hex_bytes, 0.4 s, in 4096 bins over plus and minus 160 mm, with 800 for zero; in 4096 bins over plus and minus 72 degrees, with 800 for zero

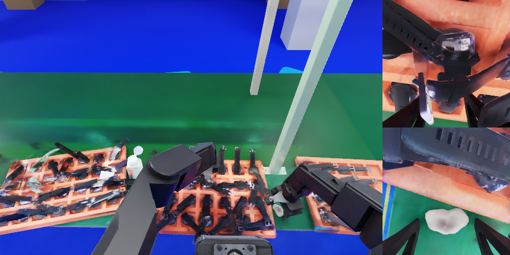R 338 903 441, -17 98 -6, -28 1 96, 71. L 58 874 593, 6 99 12, -100 7 -5, 45. Camera 917, -1 71 70, 100 1 0

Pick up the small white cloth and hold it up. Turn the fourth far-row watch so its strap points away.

7F88187F18008008004797F18198007F27F980A8AC
